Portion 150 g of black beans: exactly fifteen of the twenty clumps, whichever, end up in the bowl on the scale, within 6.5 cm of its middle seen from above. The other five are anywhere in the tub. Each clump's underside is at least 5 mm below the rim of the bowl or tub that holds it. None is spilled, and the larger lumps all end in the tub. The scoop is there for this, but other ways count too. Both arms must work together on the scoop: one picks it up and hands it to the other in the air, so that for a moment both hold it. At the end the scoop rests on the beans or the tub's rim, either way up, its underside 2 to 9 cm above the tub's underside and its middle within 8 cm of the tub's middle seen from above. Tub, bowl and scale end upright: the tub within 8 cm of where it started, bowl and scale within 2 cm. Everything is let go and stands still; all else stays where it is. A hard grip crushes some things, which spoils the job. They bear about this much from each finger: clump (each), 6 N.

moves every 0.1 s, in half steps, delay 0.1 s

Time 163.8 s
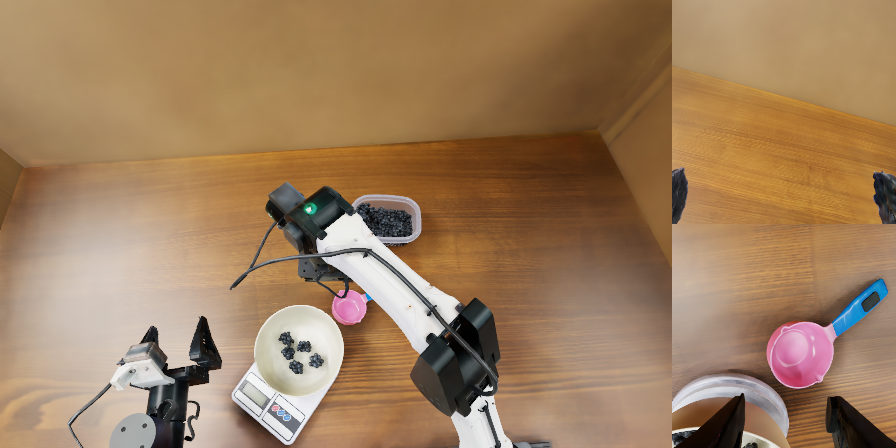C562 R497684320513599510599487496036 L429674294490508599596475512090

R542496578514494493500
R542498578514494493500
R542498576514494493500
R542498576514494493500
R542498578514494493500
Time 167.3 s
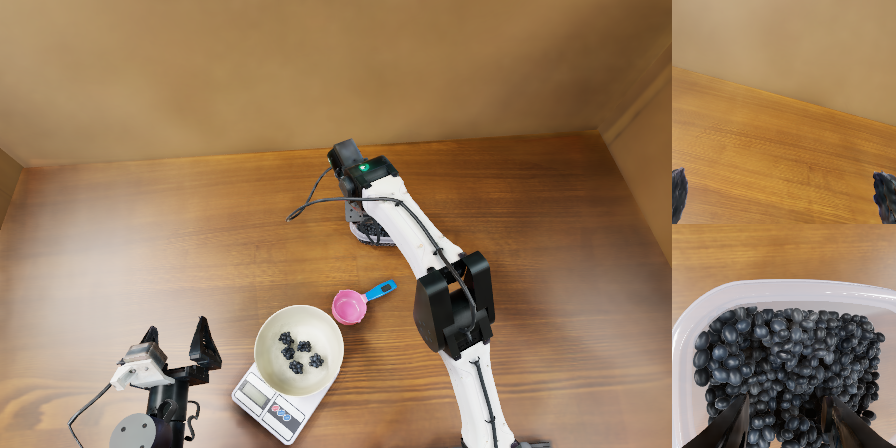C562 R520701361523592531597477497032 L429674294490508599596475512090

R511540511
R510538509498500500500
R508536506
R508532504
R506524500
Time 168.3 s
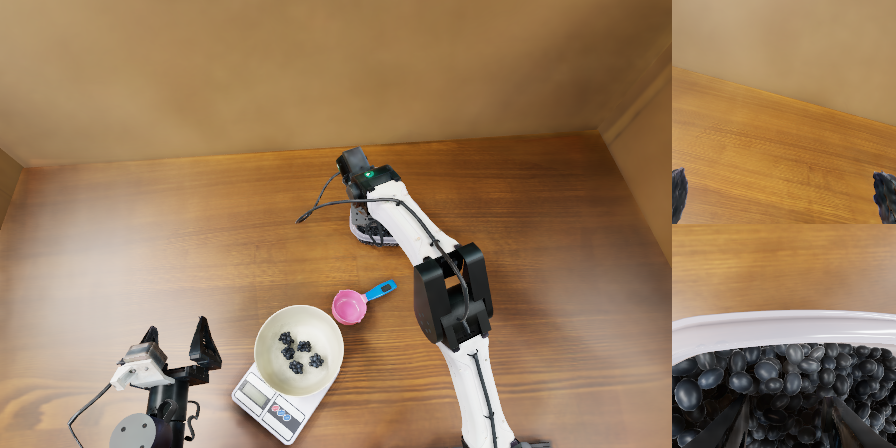C562 R523711366524592531597476496032 L429674294490508599596475512090

R498518502
R498518502
R498516502
R498516502
R498514502
R498514502
R498514502
R498514502
R498512502
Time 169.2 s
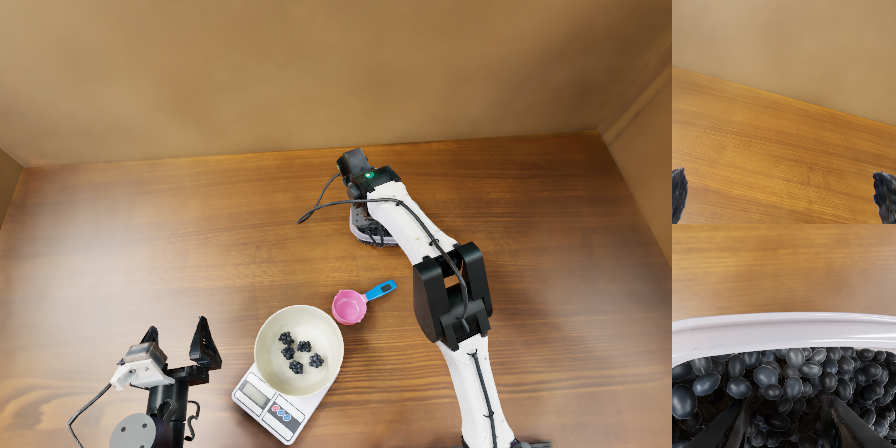C562 R523712366524592531597476497032 L429674294490508599596475512090

R498510502
R498510502
R498510502
R498510502
R500504502
hold
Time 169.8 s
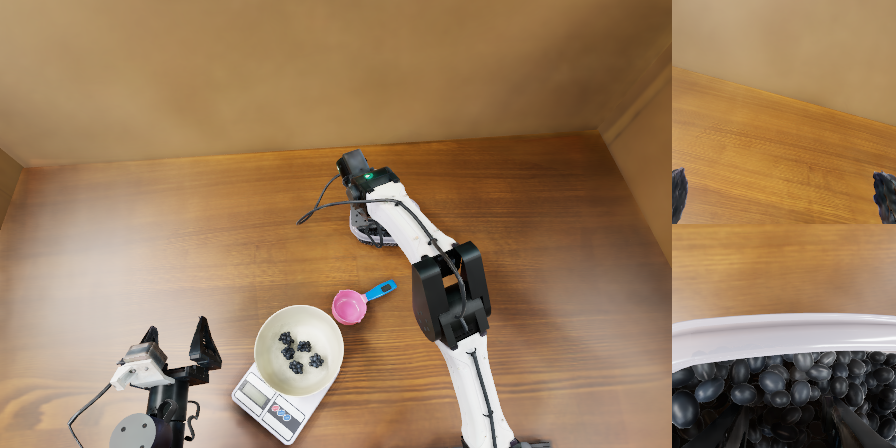C562 R523713366523592531597477497032 L429674294490508599596475512090

hold
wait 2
R500494500502502506495
R498490500501502512495
R496490498501502518500
R494490498501502524500
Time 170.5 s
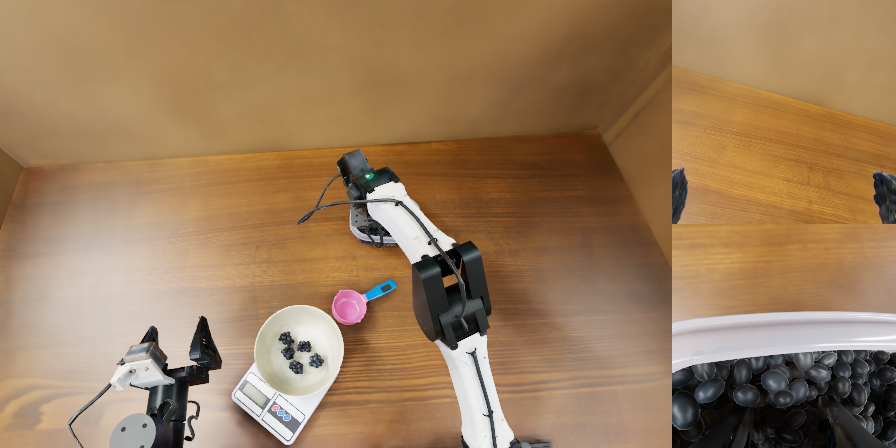C562 R523714366521593530598479497028 L429674294490508599596475512090

R492492498501502526500
R492492500501500524500
R492494500501500518500
R490494499501500514500
R492494500501500510500
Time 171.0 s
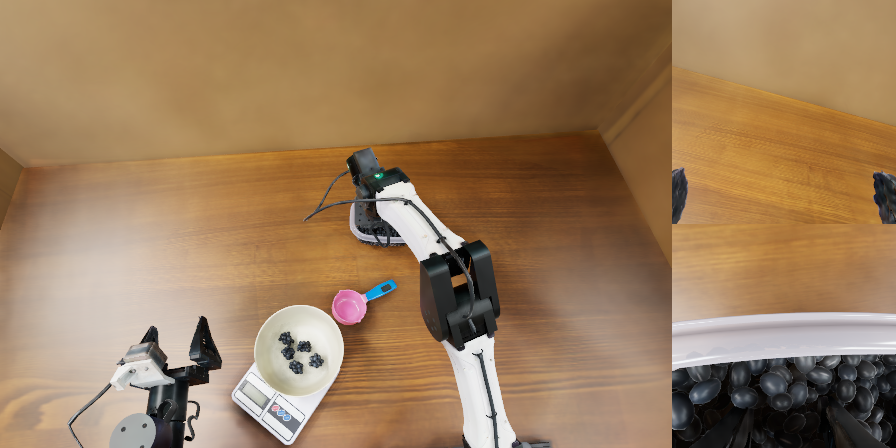C562 R523714366512595529599489496028 L429674294490508599596475512090

R492492500501500510500
R492492500502500508500
R492492500504498508500
R492492500504498506500
R494492500502498506500
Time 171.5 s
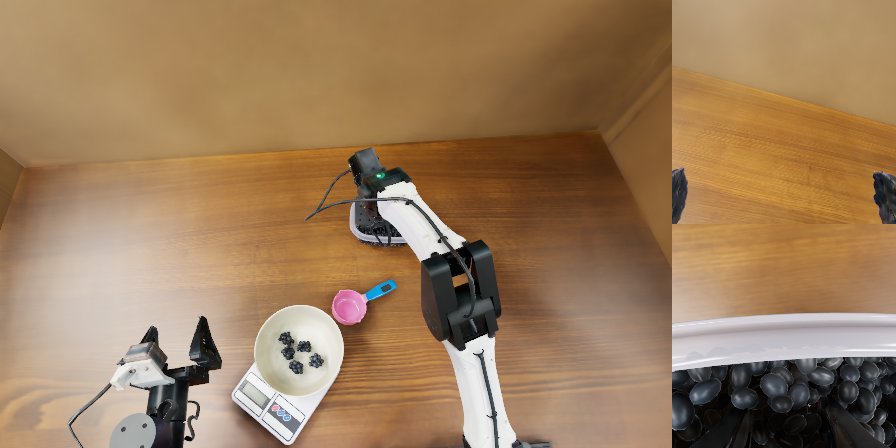C562 R522715366511595529599490496028 L429674294490508599596475512090

R494490500502498506500
R492490500502498506500
R494490500502498506491
R494490500502498504491
R496490500504498504495
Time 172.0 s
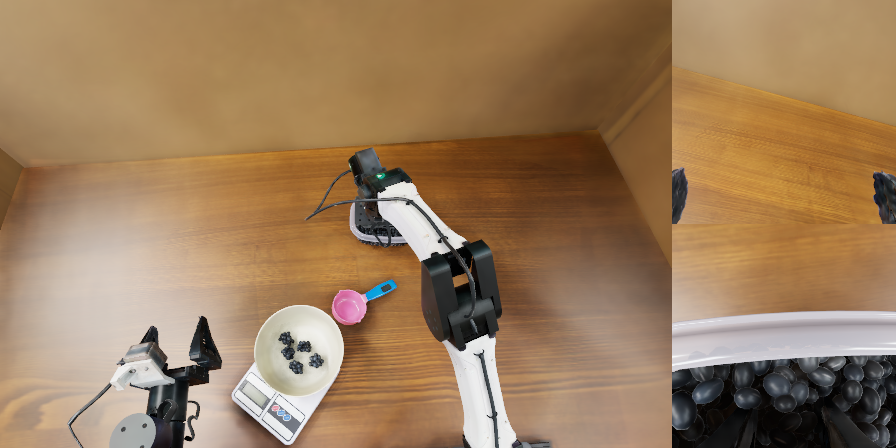C562 R522715366509595529600492495022 L429674294490508599596475512090

R500490500
R500490500
R500488500
R500480502
R500472504506500502500
R498458504508500502500
R498448506510500503500
R495432512516500505500
R493416518522500507500
R491396524524500507500
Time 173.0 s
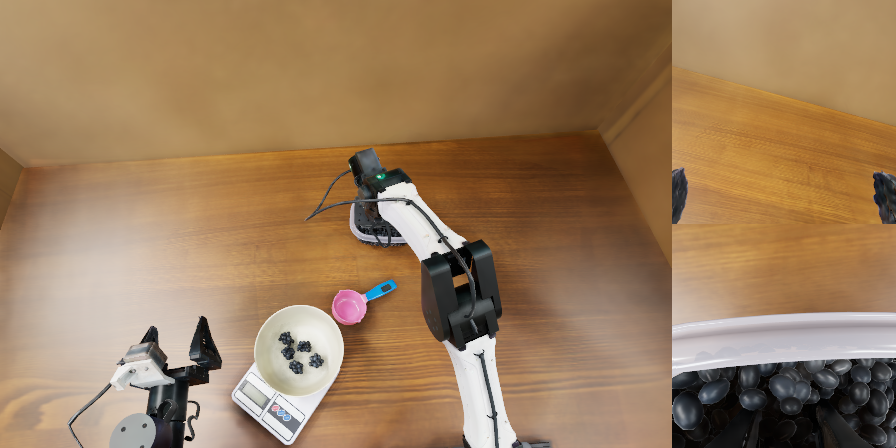C562 R521715366508595529600493496020 L429674294490508599596475512090

R488378529526500507500
R483370517521498511500
R478360509517498515500
R470366490509498521500
R465378476503496524500
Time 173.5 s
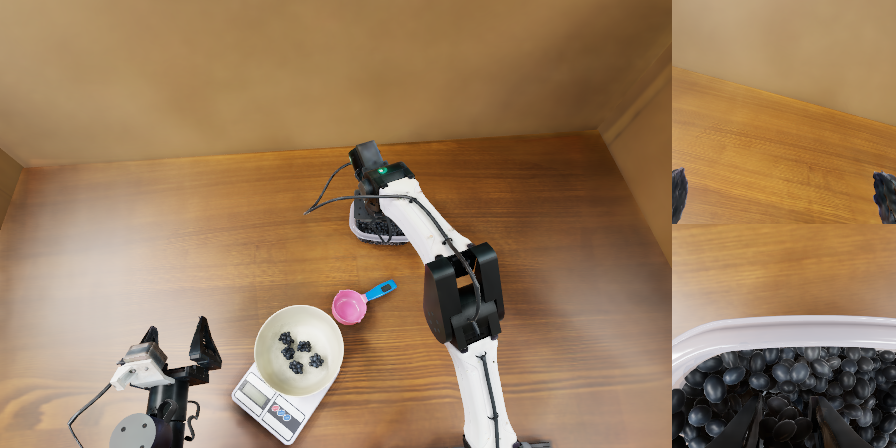C562 R521708367507595531600495496020 L429674294490508599596475512090

R467400478503498522500
R471414474501498520500
R475420473499498518500
R477418473499498516500
R479416479503498514500
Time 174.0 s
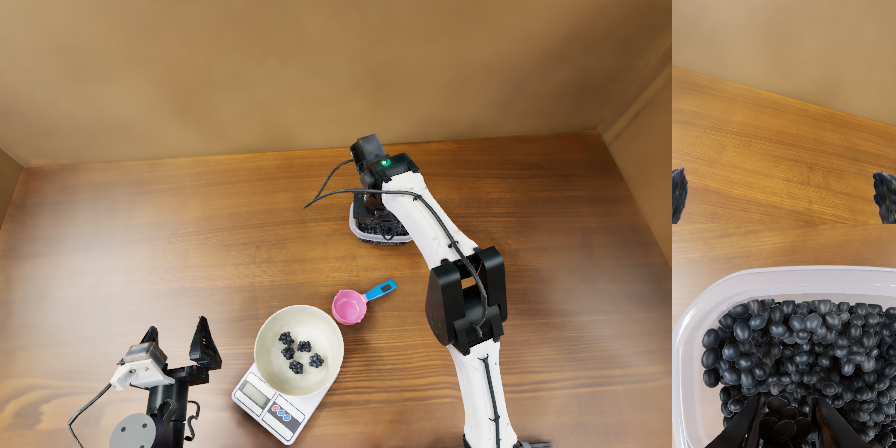C562 R518704360500598521600501496020 L429674294490508599596475512090

R479418483505500514500
R481422481505500512500
R481420481505500512500
R481420481505498512500
R481418485507498512500
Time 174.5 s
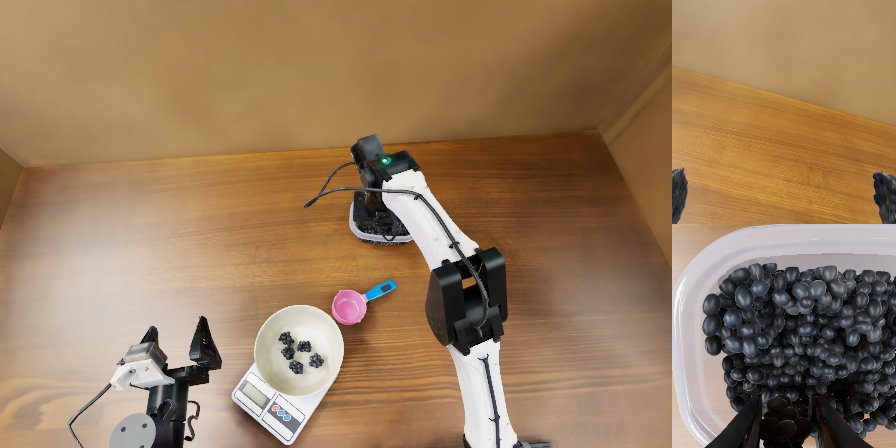C562 R518703357499599516600502496020 L429674294490508599596475512090

R480418491509498513500
R482420495511498513500
R482422499513500511500
R484424497513500511500
R486424497512500509500
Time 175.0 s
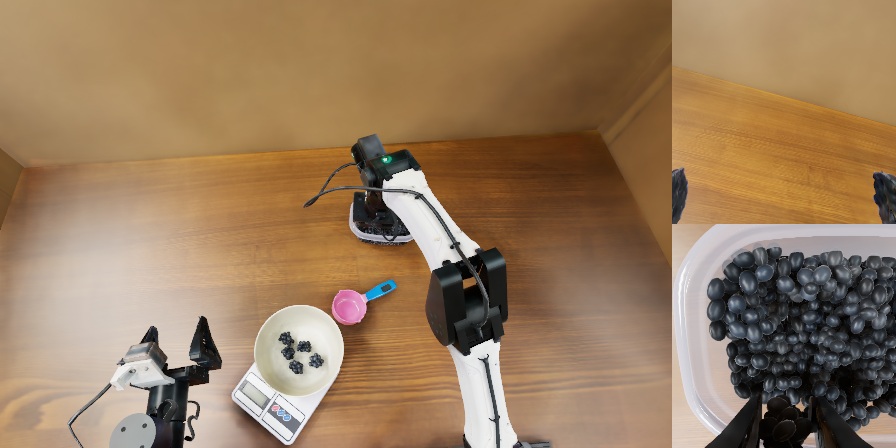C562 R518702356497599514600504496020 L429674294490508599596475512090

R486430497512498509500
R490452501510500507500
R494478500
R498498496
R500508496
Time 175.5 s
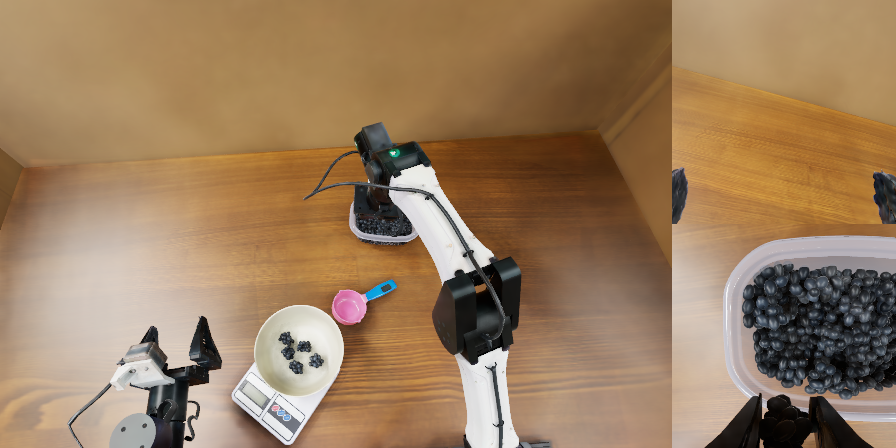C562 R517692357493598521600508496020 L429674294490508599596475512090

R500506498
R500508498
R500506498
R500506498
R500506498
R500506498
R500506498
R500506498
R500506498
R500506498
R500506498
R500506498
R500506498
R500506498
R500506498
R489502477496498498500
R478496457494498498500
R467488442494498498500
R461468438
R463454442504500500500
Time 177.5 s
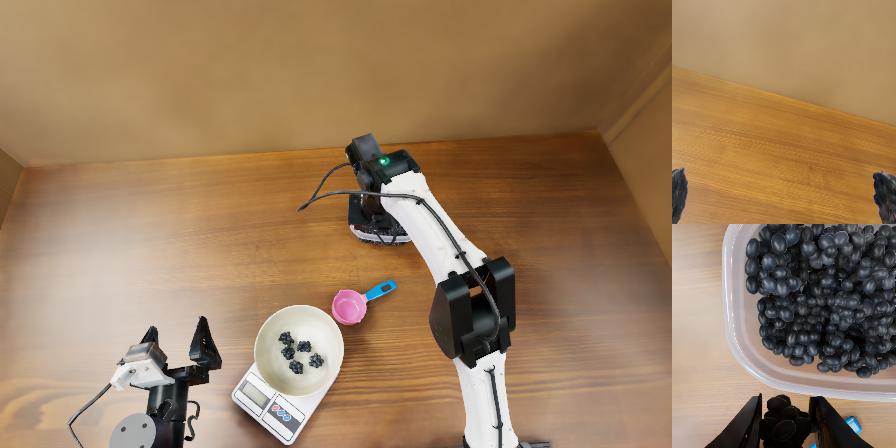C562 R513696350495599514600506497020 L429674294490508599596475512090

R469454442504500500500
R471462444502502500500
R473470442500502498500
R473472440500502496500
R471470440500502496500
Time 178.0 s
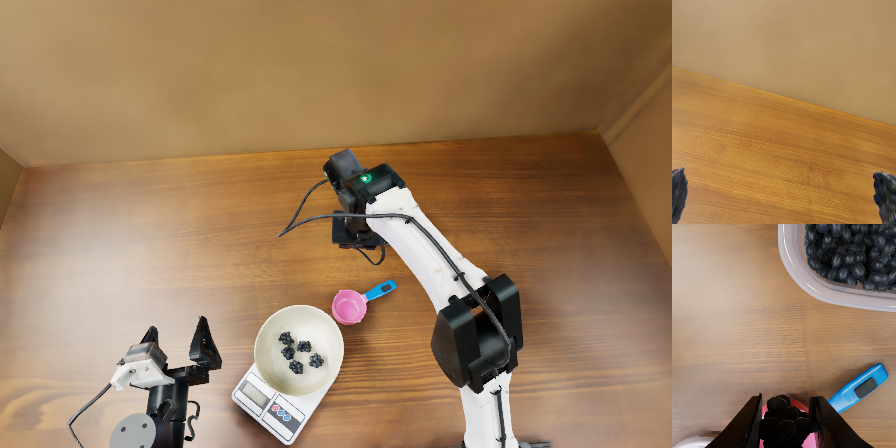C562 R506691337494599512600506499020 L429674294490508599596475512090

R473470440500502496500
R475472443
R477474443502504496500
R477476441500504496500
R475478443500502496500
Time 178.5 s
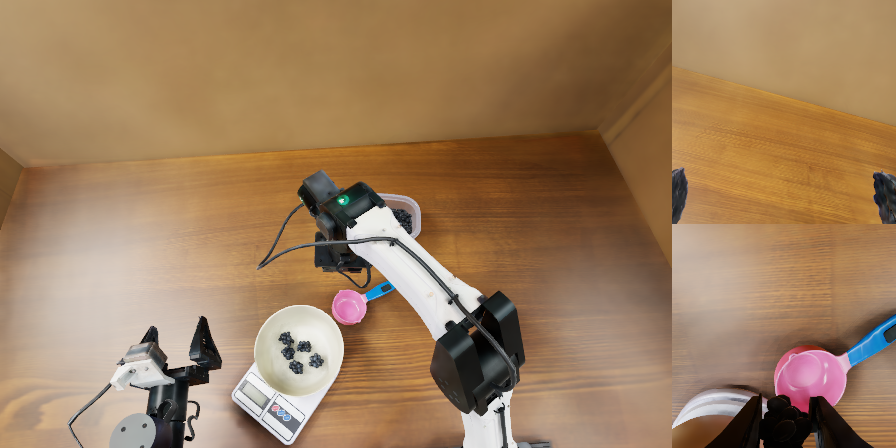C562 R499688324496600507600504500020 L429674294490508599596475512090

R475482443
R475484443500502496500
R475482441
R475484443500504498500
R475484441
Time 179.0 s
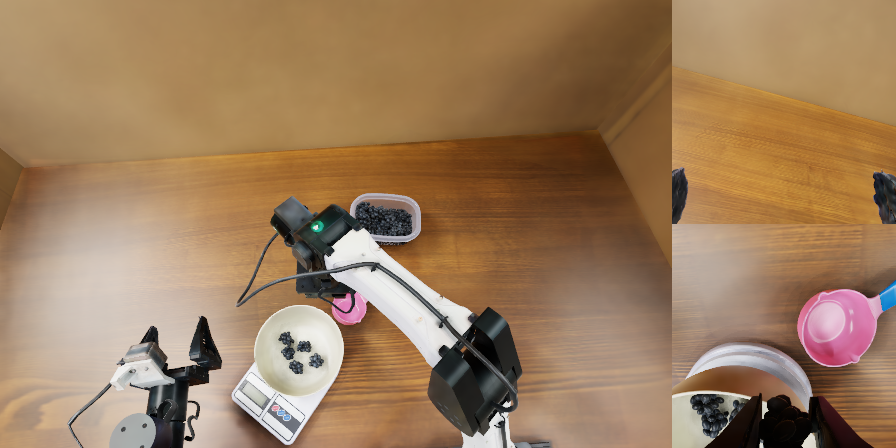C562 R492687311499600503600501501020 L429674294490508599596475512090

R475486441500504498500
R475486437498504498500
R479492435496502496500
R482496433496502496500
R487510437496504496500
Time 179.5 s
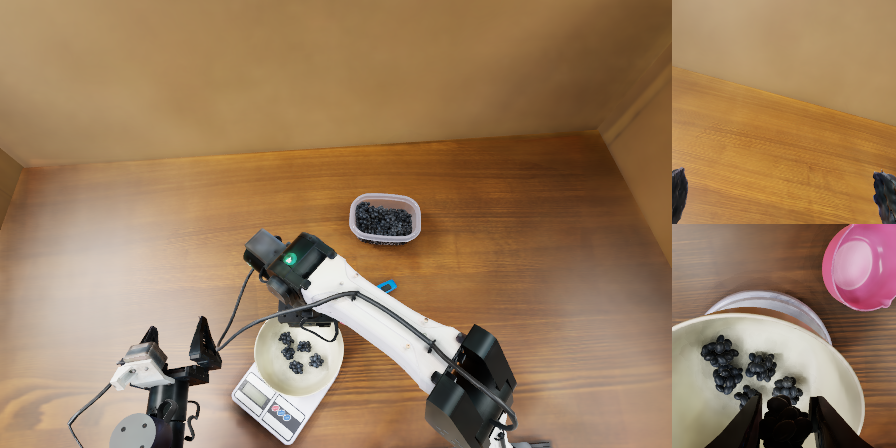C562 R486688297502600499600498502020 L429674294490508599596475512090

R489522441496504496500
R492534458
R491536472
R495528482
R491520487504504504500
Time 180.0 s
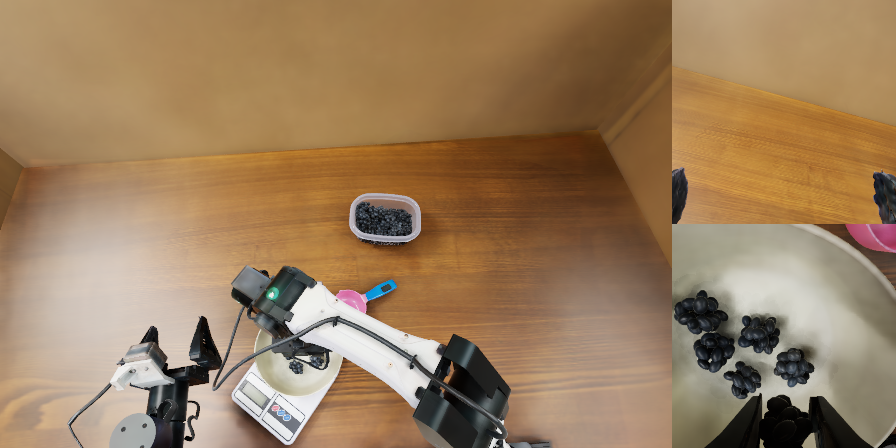C562 R485696287507600495600493502020 L429674294490508599596475512090

R486512493506502506500
R484508497506502506500
R486508497506500506500
R488508499506500506500
R490510497504500506500
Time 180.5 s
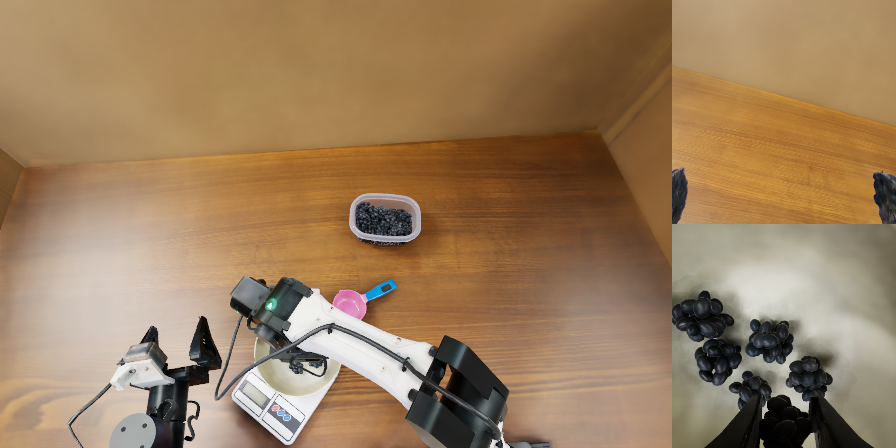C562 R483700286505600497600495501020 L429674294490508599596475512090

R488508497504500504500
R490504497504500504500
R490502497
R494502500
R496500500
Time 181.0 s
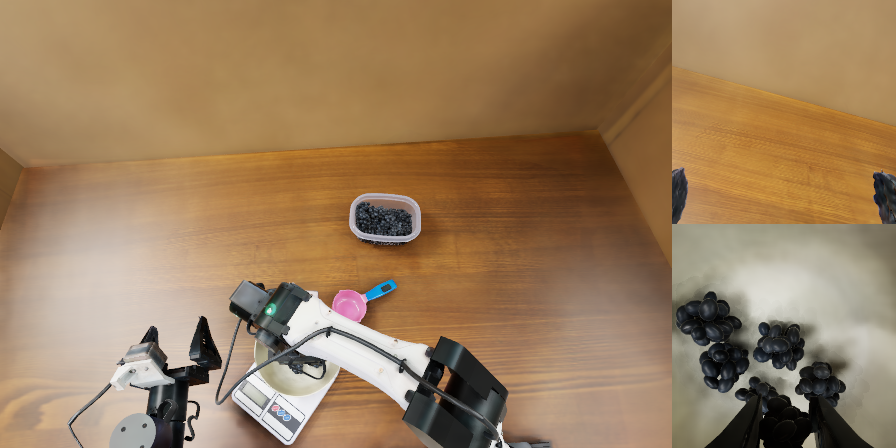C562 R482702286503600498600497501020 L429674294490508599596475512090

hold
hold
R496500500
hold
R498496500
R500496502
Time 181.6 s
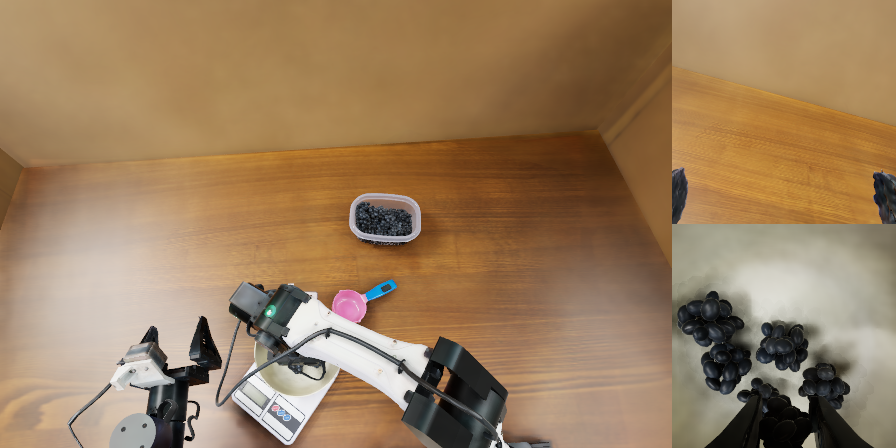C562 R481702285503600498600497501020 L429674294490508599596475512090

R500496502
R500496502
R500494502
R500496502
R500496502
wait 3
R494496506504500502517
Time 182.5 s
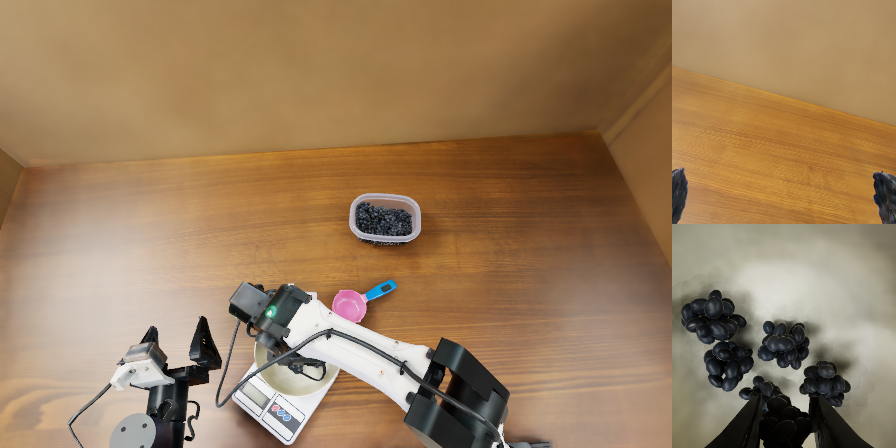C562 R481702285502600498600498501020 L429674294490508599596475512090

R487492509504500506517
R485470513506500506509
R487450515506500506500
R485432517506500508500
R487422519506500508500
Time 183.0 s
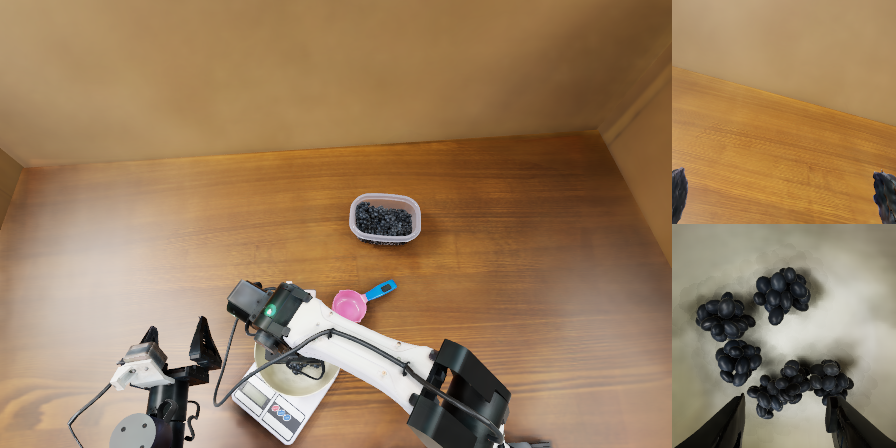C562 R480699286501600500600499501036 L429674294490508599596475512090

R493422520504500506500
R497426520
R512434529502496502500
R524438535502490500500
R537454550502478498500
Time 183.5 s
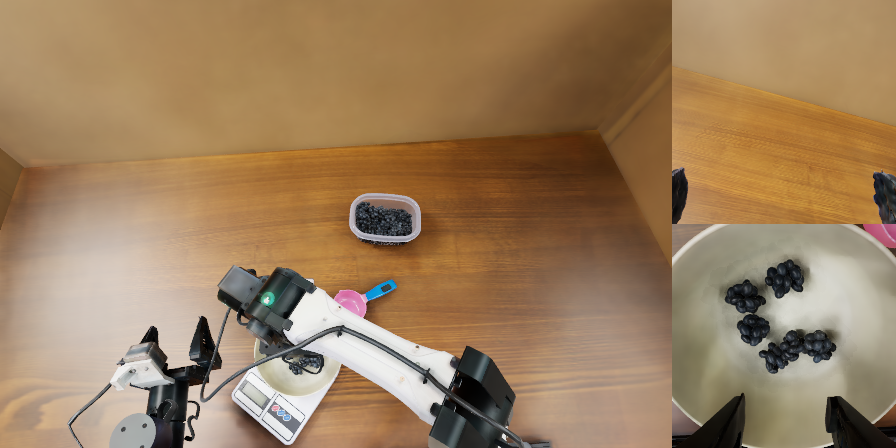C562 R481686287501600500600499501036 L429674294490508599596475512090

R543466560504468498500
R545480566506458500500
R542484568506454502500
R540486568508452502500
R540488568508450502500
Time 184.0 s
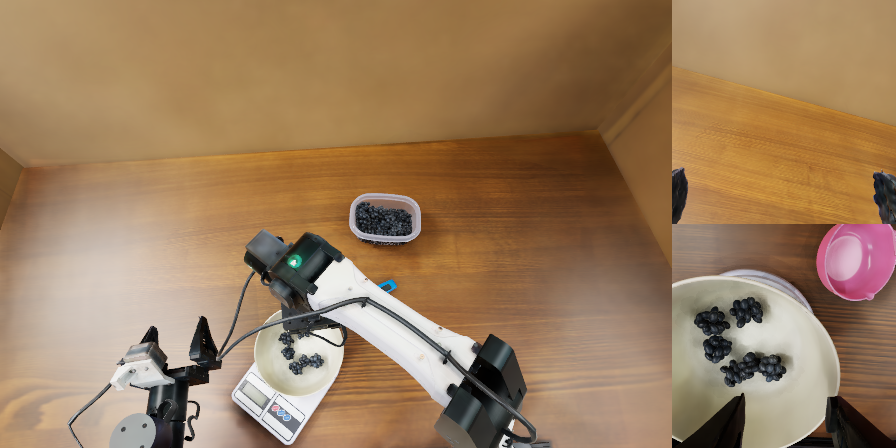C562 R490682297502600500598498518036 L429674294490508599596475512090

R538490568508450502500
R538490570508450502500
R538492570508450504500
R536492572508450504500
R536496572508450504500
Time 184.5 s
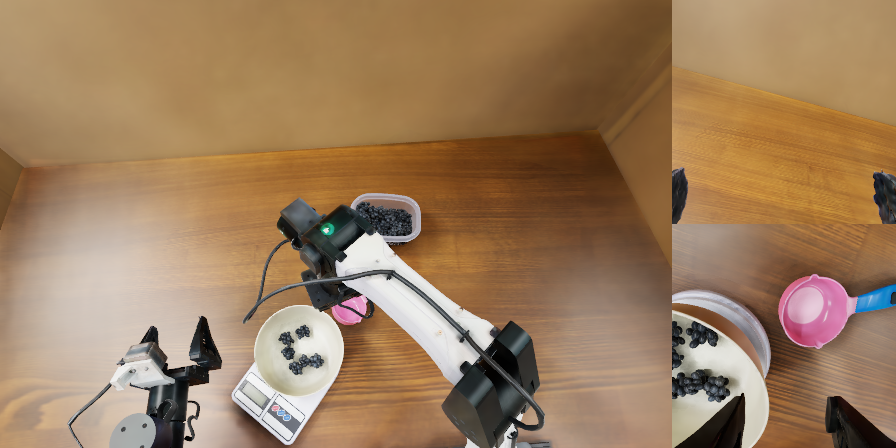C562 R498682309501600503591498542036 L429674294490508599596475512090

R534498572508448504500
R534504570506448504500
R532508570506448502500
R530516572504450502500
R528524570502450502500
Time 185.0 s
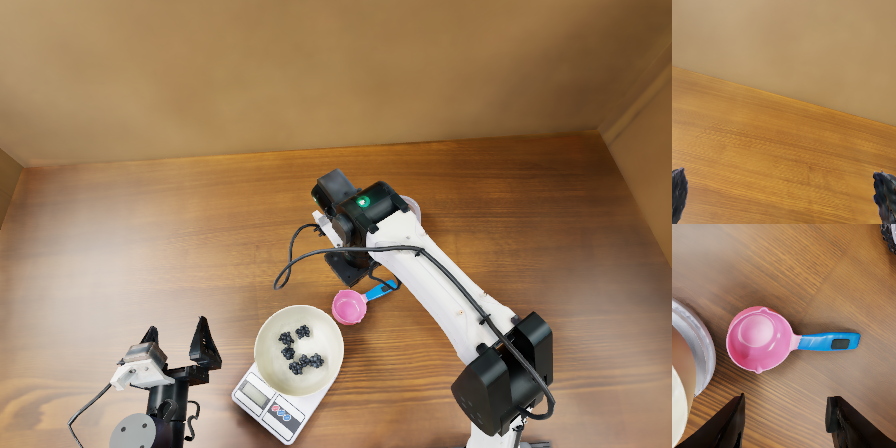C562 R507680321497600509577497564036 L429674294490508599596475512090

R530530570502450502500
R530530570502448504500
R528528570502448504500
R526530571502448506500
R524530571502448506500
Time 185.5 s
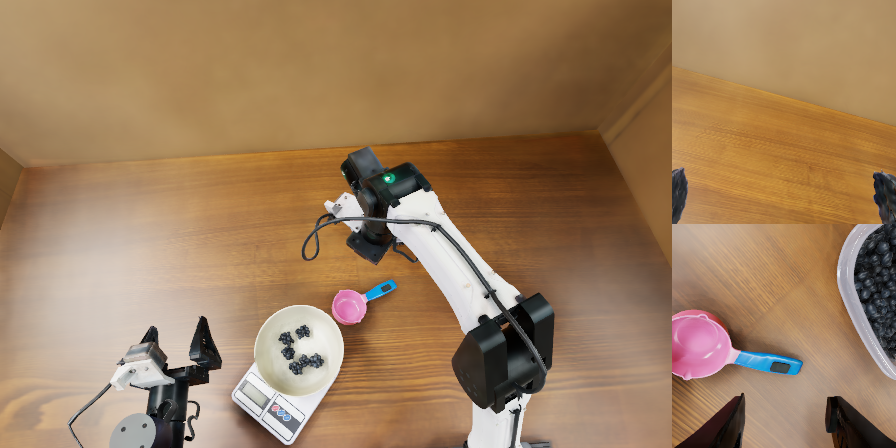C562 R515683333495599511557493582036 L429674294490508599596475512090

R526532571502450506500
R526530571504450506500
R526530571504450506500
R528532570504450506500
R531534566502450506500
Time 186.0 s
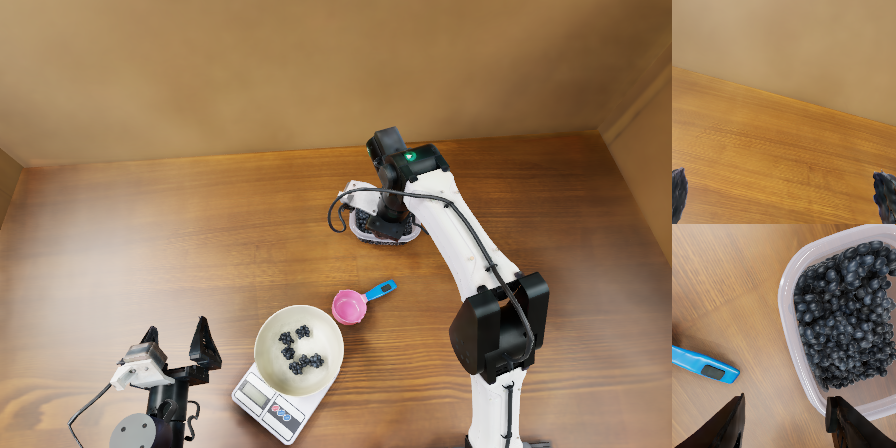C562 R521686347491599514534490593036 L429674294490508599596475512090

R520532543498462506500
R516538533496464506500
R515542523492464506500
R513544523492468506500
R511548523494478506500
